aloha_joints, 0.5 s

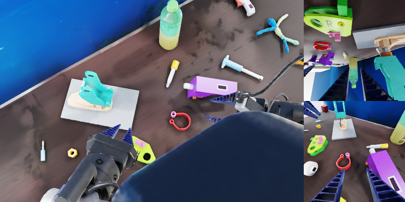R joints 25 -77 35 -114 -39 -22 -93, 234 -251 84, 68 58 -46, 65 -76 0, 50. L joints -1 21 -31 -132 22 67 -79, 304 -9 122, 44 -53 -72, 78 62 2, 27. Camera 136 6 878, 25 -15 -96, -52 -85 0
[-0.011, 0.371, -0.548, -2.312, 0.376, 1.169, -1.380, 0.26, 0.430, -1.353, 0.617, -1.994, -0.684, -0.386, -1.618, 0.49]

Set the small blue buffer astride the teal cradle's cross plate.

[-0.020, 0.447, -0.550, -2.344, 0.432, 1.330, -1.376, 0.26, 0.461, -1.363, 0.701, -1.791, -0.611, -0.646, -1.540, 0.49]
